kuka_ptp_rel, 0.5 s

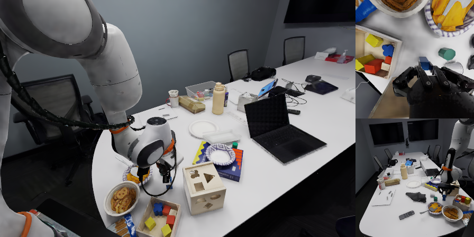R joints -18 30 -1 -147 -3 177 49, 402 -133 53, 0 0 -100, 91 42 0, 30. Camera 33 -380 683, 76 35 -55, 38 -92 -7

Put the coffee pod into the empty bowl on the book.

PTP_REL {A1 0.09, A2 -1.51, A3 0.02, A4 -1.25, A5 -0.17, A6 -0.41, A7 0.12}
GRIP(46.7)
